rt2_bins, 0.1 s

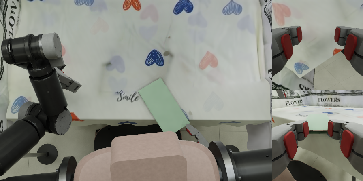R 130 -160 23, 89 42 -15, 43 -90 -1, 54. L 368 246 98, 8 -8 -99, -75 -67 0, 90. Camera 81 16 1173, 19 -2 -98, -11 -99 0

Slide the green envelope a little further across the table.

0 133 130 128 128 128 128 125 128 128 128 128 128 128 40
